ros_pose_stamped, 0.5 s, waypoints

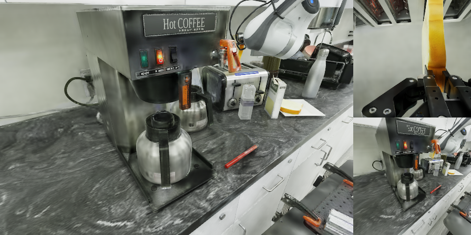R 674 -92 313, 87 -26 -42, 31 95 6, 15. Camera 50 628 428, 75 -45 -48, -52 -86 -2
pose: {position: {x: 0.6738, y: -0.0918, z: 0.3128}, orientation: {x: 0.146, y: 0.829, z: -0.060, w: 0.537}}
gripper: {position: 0.0145}

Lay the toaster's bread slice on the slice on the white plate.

pose: {position: {x: 0.4881, y: -0.1579, z: 0.3386}, orientation: {x: 0.418, y: 0.759, z: 0.093, w: 0.491}}
gripper: {position: 0.0000}
